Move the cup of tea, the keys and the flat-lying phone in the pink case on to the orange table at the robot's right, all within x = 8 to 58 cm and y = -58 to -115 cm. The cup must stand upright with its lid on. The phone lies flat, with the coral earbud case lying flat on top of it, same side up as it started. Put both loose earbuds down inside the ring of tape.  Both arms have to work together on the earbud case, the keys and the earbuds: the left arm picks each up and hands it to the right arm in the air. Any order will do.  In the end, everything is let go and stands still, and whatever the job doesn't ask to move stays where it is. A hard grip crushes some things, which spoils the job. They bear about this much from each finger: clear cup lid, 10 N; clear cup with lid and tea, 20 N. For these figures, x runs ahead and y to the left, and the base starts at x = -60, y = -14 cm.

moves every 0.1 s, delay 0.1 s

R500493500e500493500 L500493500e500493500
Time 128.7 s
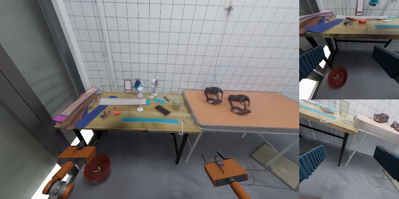C534 R600657333501535594596474509088e618639187 L403657353499537593600499501088e403651209 E500534

R504485502e502486501 L498484500e500486500
R504481502e502483501 L498480500e500483500
R502481501e501483501 L499481501e500483501
R502481501e501482500 L498481501e500483501
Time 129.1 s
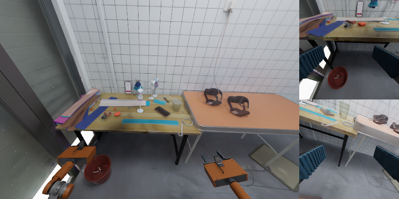C533 R596654338501536593596474509088e614638193 L400654359499537593600499501088e399649214 E500534

R502481501e501482500 L498481500e500482500
R502481501e501482500 L499481500e500482500
R502482501e501483501 L499481500e501483500
R503482501e501483501 L499481500e501483500
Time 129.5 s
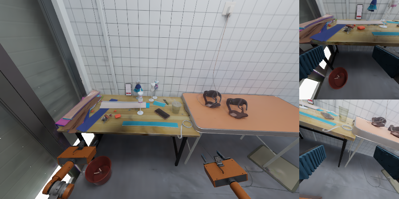C534 R593656339500536593596474510088e612640193 L397656358499537593600499502088e397651214 E500534

R503481501e501482501 L499482500e500482500
R502481501e501482501 L498481500e500482500
R502485501e501487501 L498485500e500487500
R502493501e501494501 L499492501e500494501
